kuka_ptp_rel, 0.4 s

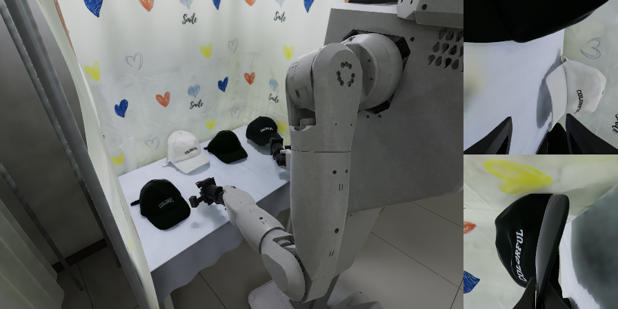R joints -1 -2 16 69 -105 34 23, 633 -176 93, 94 -35 -2, -2 -1 -100, 6. L joints -26 13 0 -100 109 -18 -4, 455 347 75, 89 26 -38, 36 11 93, 47. Torso joints -186. Base. Camera -350 600 826, 73 -38 -56, -46 -89 0

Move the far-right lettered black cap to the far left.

R: PTP_REL {A1 -0.36, A2 -2.75, A3 1.97, A4 0.89, A5 -1.65, A6 -4.10, A7 -1.33}
R: GRIP(0.0)
L: PTP_REL {A1 11.81, A2 -0.07, A3 -5.83, A4 8.74, A5 -2.28, A6 1.87, A7 -2.14}
L: GRIP(48.8)
